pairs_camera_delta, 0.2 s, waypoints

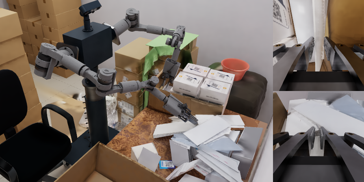R 324 167 1418, 80 59 9, -31 54 -78, 10. L 204 -43 1792, -19 75 63, -86 -43 26, 22. Camera 1091, 0 -83 -56

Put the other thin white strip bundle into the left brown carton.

R: position x=+7 y=+7 z=+2 rotation rx=+0.0 ry=+0.3 rz=-0.4 grip=+2 | L: position x=+10 y=+8 z=+0 rotation rx=-2.8 ry=+3.4 rz=-4.9 grip=+2
